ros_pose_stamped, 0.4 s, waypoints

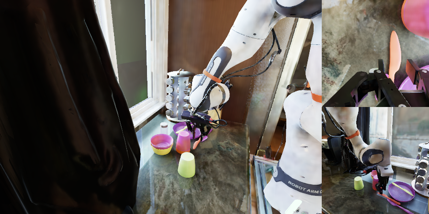R 367 -189 49, -4 0 -100, 99 -11 -4, 40. Camera 234 544 534, 40 -83 -39, -90 -44 0
pose: {position: {x: 0.3669, y: -0.1887, z: 0.0491}, orientation: {x: -0.747, y: -0.665, z: 0.014, w: 0.012}}
gripper: {position: 0.0400}

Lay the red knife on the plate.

pose: {position: {x: 0.3724, y: -0.1949, z: 0.0483}, orientation: {x: -0.742, y: -0.670, z: 0.015, w: 0.011}}
gripper: {position: 0.0395}
